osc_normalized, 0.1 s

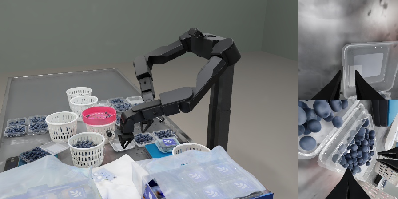R 439 76 43, 45 54 -71, 44 57 70, 0. L 590 187 34, 11 -19 -98, 3 -98 19, 23. Camera 997 1681 858, -33 -88 -34, -94 35 0

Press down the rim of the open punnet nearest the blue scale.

[0.000, -0.002, -0.004, -0.003, -0.003, 0.003, 1.00, 0.001, 0.003, -0.002, 0.000, 0.000, 0.000, 0.52]
